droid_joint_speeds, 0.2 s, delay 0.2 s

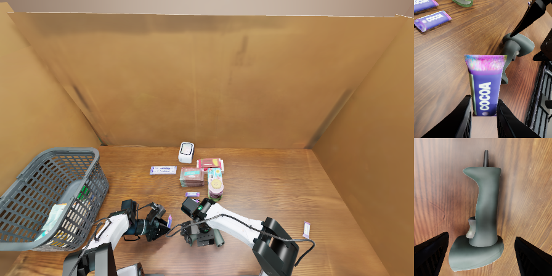R joints 54 98 68 -61 0 -46, 176 -9 88, 0 0 -100, 99 15 0, 74. L joints 16 77 32 -49 53 57, 194 163 100, 18 -78 -60, -68 -54 50, 25. Camera -45 -14 913, 71 0 -71, 1 -100 1

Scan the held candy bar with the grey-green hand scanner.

[-0.02, 0.18, -0.30, 0.49, -0.01, -0.06, 0.25, 0.00, 0.00, 0.00, 0.00, -0.01, 0.00, 0.81]
